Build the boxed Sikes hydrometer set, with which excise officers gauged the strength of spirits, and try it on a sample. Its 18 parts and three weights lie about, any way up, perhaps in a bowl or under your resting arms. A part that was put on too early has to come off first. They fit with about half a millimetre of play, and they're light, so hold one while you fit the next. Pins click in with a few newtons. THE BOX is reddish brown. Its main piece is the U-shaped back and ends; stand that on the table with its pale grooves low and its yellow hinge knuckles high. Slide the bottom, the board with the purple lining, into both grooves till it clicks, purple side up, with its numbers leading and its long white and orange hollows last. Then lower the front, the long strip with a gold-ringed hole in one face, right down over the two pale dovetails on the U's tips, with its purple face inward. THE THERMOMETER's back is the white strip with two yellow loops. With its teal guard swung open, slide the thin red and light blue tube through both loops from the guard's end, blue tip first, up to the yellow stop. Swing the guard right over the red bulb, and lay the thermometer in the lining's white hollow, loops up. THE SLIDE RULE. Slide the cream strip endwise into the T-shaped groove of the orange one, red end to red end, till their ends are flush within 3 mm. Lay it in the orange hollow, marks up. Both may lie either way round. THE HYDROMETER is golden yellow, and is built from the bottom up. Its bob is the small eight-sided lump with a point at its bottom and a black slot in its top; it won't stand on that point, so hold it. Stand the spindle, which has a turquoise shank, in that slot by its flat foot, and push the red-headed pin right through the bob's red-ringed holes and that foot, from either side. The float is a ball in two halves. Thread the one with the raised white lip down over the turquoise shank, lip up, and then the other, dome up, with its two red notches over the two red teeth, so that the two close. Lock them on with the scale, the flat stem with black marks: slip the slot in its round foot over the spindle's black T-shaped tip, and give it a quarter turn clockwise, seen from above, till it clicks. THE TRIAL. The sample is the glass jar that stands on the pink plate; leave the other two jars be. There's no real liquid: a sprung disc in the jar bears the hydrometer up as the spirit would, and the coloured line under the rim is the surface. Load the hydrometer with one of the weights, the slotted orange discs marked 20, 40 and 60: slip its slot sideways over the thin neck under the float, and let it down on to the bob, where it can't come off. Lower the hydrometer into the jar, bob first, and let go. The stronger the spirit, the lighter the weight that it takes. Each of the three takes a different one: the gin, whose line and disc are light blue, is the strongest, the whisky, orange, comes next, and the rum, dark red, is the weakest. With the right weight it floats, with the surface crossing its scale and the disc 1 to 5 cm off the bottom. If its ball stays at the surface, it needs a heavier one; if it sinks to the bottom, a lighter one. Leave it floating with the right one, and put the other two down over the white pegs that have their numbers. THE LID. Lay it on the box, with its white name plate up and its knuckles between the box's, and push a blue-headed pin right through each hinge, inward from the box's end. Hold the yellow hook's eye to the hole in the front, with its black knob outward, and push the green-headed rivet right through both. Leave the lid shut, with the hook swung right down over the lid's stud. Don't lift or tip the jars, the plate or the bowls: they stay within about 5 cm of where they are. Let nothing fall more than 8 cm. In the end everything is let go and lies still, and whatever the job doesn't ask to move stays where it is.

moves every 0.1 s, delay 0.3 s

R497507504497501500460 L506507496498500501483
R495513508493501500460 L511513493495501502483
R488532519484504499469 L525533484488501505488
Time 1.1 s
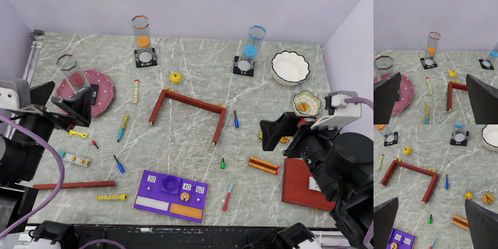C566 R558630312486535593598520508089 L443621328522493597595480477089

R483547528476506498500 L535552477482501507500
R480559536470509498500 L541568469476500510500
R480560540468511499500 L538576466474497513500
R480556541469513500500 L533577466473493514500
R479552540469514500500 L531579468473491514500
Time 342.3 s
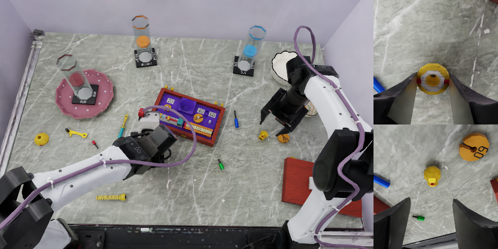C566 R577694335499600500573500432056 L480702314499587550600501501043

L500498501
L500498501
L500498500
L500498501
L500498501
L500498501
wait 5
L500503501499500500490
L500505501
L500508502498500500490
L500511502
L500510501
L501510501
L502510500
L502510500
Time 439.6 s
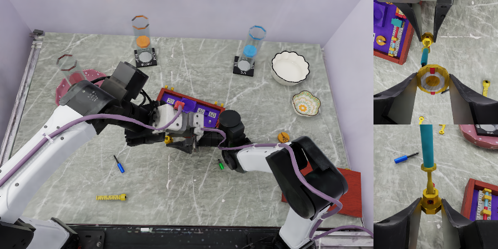C566 R493689321401513505504492600026 L486662316557582506498508400043

L500496501
L500496500
L500497500
L499498500
L499499501
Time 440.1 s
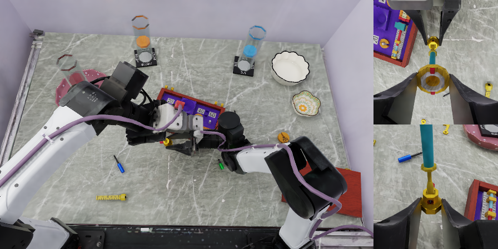C566 R493690320401513504503491600026 L487662317558581507498510401043

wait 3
L499502502
L499504503499499501490
L499504502
L500504502
L500504502
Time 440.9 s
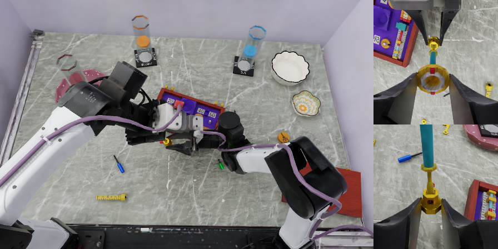C566 R493690320401513504503491600026 L487661317559581508498510401043

L500504502
L500504502
L500504502
L500503502
L500503502
L500503501
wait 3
L501500501
L501501501
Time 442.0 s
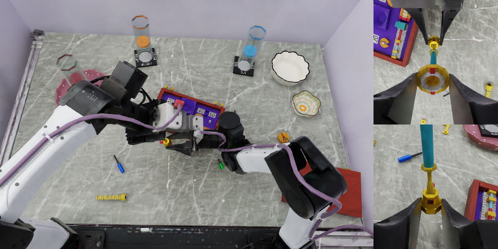C566 R493690320401513504503491600026 L487662318558581507499510400043

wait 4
L502503500499500501490
L504506499
L504507499498501502490
L504508500497501502490
R499498501 L502508500497500502490
R499497501 L501507498497500502490
R498496501 L500506496
R498495501 L500506496
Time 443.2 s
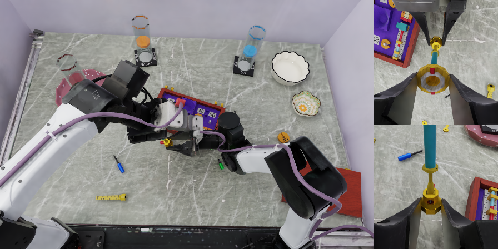C566 R494691320401514505504493600026 L488663319558581507499509400043

R498495501 L500505496
R498495501 L500505496
R498495501 L500505496
R498495501 L499505496
R498495501502499502490 L499505496
R498494501502499502490 L499504496
R498494501502499502490 L499503496
R498494501502499502490 L499503496
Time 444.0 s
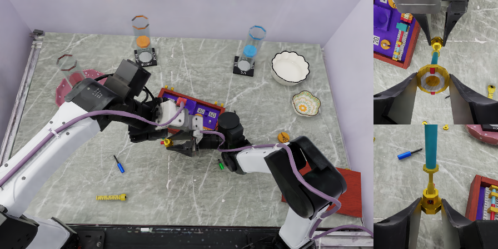C566 R494692320401514505504494600025 L488663319558581506499509400043

R498493501502499502490 L499503497
R498493501502499502490 L499502498
R498493501 L499502498
R498494501 L499501498
R499494500 L500499498500500502490
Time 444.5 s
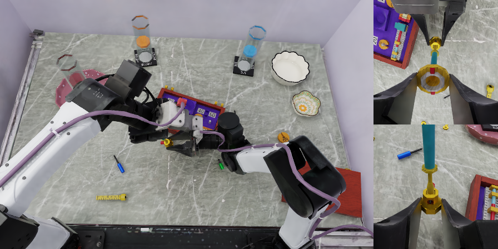C566 R494692320401514505504493600025 L488664319558582506499508400043

R499495500 L500497498
R499496500 L500495499
R499498500 L499496500
L499496501501499502490
L499496502
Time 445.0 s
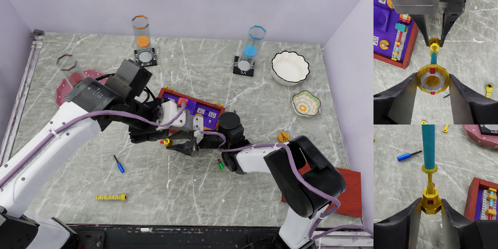C566 R493690320401512504503491600025 L489662318557582506498508400043

L499497502
R501502500 L499497502
R501503500 L500499502
R501503500 L501500502
R501503500 L501500502
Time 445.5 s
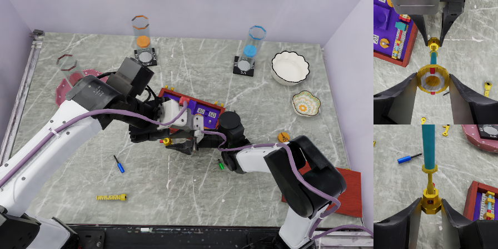C566 R493689320401511503502490599025 L488661318556583506499508400043

R501503500 L501500502
R501503500 L501500502
R501503500 L501500502
R501502500 L501500502
R501502500 L501499502
L501499502
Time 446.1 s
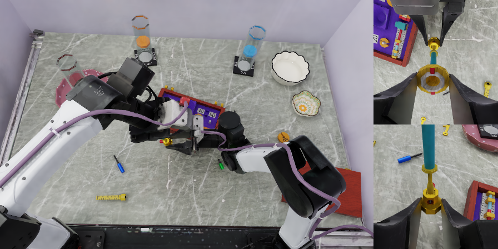C566 R493690320401512503502491600025 L488661318555583506499508400043

L501499502
L501499502
L501499502
L501499502
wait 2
R501505499
R501509499 L499498499
R501509499 L499498498
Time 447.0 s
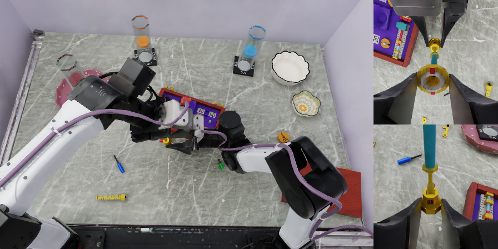C566 R493688321401511503502489599025 L489662319555583507499509400043

R501508499 L499498498
R501508499 L499498499
R501508499 L499498499
R501508499 L499498499
R501508498 L499498499
R501507498 L499498499
R501506498 L499498499
R501504498 L499498499
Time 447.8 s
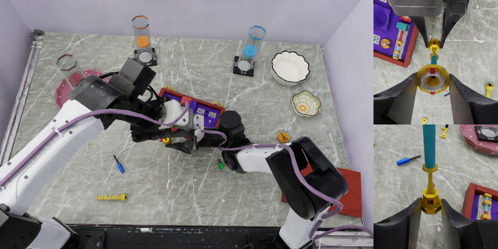C566 R493688321401511504503490599025 L489662319555583506499508400043

R501503498 L499498499
R501503498 L499498499
R501502498
R501502498
R501502499
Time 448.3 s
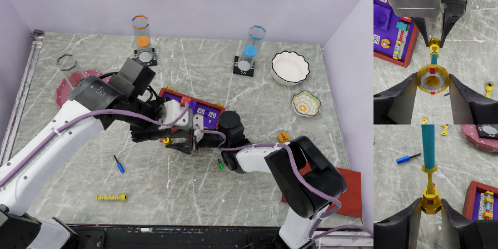C566 R493689321401512504503491600025 L489662319556583507499509400043

hold
hold
hold
hold
L498500500
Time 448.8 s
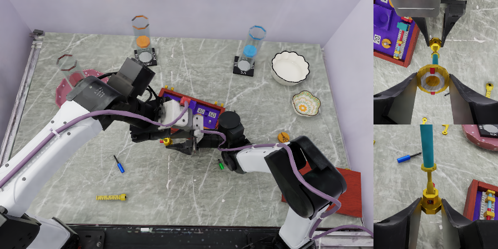C566 R493690320401512504503491600025 L489661319556583507499509400043

L497500501500499501490
L497500501
L498500500
L497500500
L497500500
L498500500
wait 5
L500499500
L499499499
hold
hold
hold
hold
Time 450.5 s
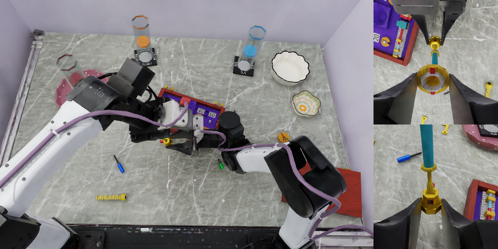C566 R493690320401512504503491600025 L488661319555583507499509400043

L500502499
L500502499
hold
hold
hold
hold
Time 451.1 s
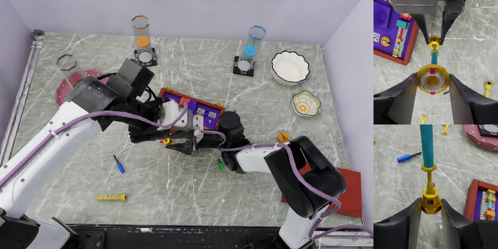C566 R493690320401512504503491600025 L488661318555583507499509400043

L501501501
L501503501499500500490
L502504500
L504505500498501501490
L504506500
L504506501
L503506502
L503506502
L503506502
L503506502
L503506502
L503505502
L503504501
L503501501
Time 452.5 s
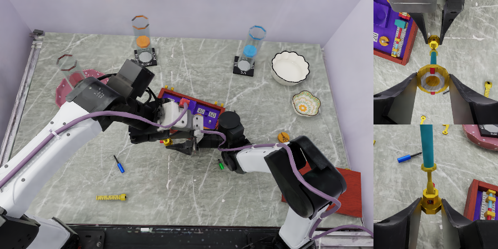C566 R493690320401512504503491600025 L488662318554584506499508400043

L502499500
L502498500
L501498500
L501498501
L501498501
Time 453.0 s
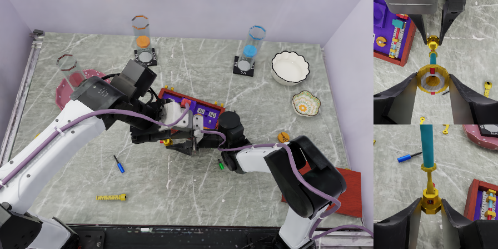C566 R493690320401512504503492600025 L488664318554584505499507400043

L501498501
L501498501
L501498501
L501498501
L501498501
L501498501
L501498501
L501498501
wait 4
L500502501
L499504501501499499490
L501506501501500498490
L502508499
L501510497501500498490
L501510496
L501509496
